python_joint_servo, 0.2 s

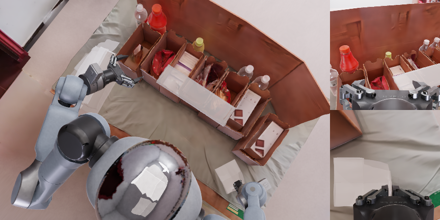R joints -76 39 2 99 103 -32 52, 206 -334 19, 1 0 -100, -39 -92 0, 8. L joints 108 -80 -74 -135 -14 33 45, 303 334 355, 79 -22 -57, -27 -96 -1, 103. Camera 71 -4 1472, 15 12 -98, 63 -78 0
right.servo_j([-1.332, 0.688, 0.027, 1.720, 1.800, -0.555, 0.910])
right.gripper.move(0.008)
left.servo_j([1.892, -1.396, -1.290, -2.356, -0.239, 0.581, 0.786])
left.gripper.move(0.103)

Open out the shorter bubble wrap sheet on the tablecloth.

right.servo_j([-1.344, 0.674, 0.039, 1.753, 1.823, -0.553, 0.934])
right.gripper.move(0.000)
